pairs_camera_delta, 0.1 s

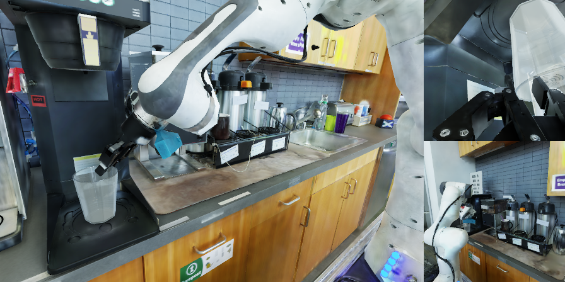R -270 69 531, -68 71 16, -6 16 -99, 29. Camera 350, 4 -96 -28

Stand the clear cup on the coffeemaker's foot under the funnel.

position x=+46 y=-40 z=-7 rotation rx=+0.1 ry=+0.3 rz=-0.3
